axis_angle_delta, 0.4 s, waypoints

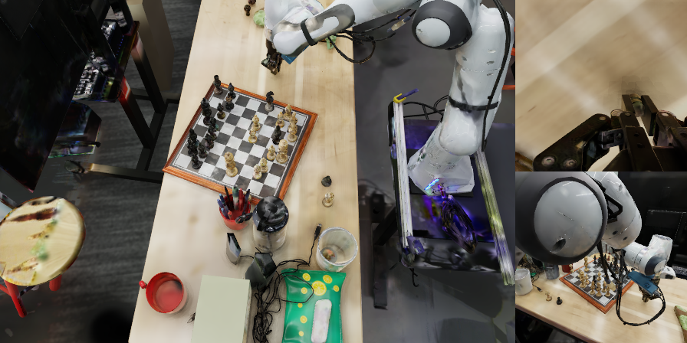R 530 -288 28, 1 0 -100, 59 81 1, 14. Camera 512 661 1101, 4 -45 -89, -100 -7 -1

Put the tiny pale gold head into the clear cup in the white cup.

position: -0.2 0.2 4.9; rotation: 0.54 0.84 -0.01 0.8; gripper: 0.0
